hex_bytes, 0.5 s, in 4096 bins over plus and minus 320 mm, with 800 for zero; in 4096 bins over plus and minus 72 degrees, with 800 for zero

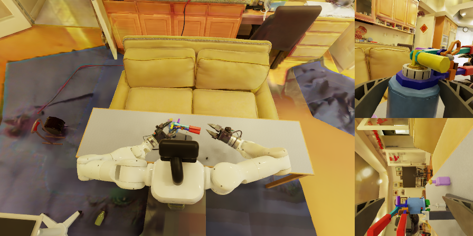R 213 1124 544, -83 1 55, 1 100 0, 83. L -28 1111 556, 77 -6 64, 63 -10 -77, 63. Camera 1500, 0 87 49, 100 0 0

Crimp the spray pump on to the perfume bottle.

80080080080080080004E7B87FE7FF800800800C22
